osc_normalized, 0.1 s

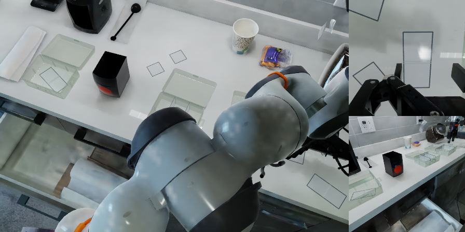R 402 -503 57, -2 1 -100, 25 97 0, 68. Camera -1 -151 962, 45 4 -89, 9 -100 0

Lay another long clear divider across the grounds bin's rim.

[0.001, 0.000, 0.002, -0.001, 0.000, -0.003, -0.62]
